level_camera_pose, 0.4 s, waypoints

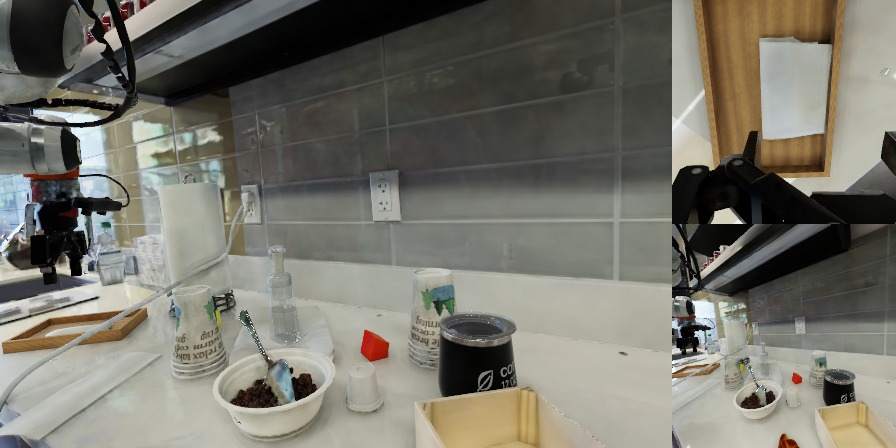R -606 155 776, -2 100 -3, 13 -3 -99, 88. Camera 281, -1 9 100, 100 7 0
R349539444498600497513497401088

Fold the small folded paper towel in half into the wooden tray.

R349539444498600499514499401088
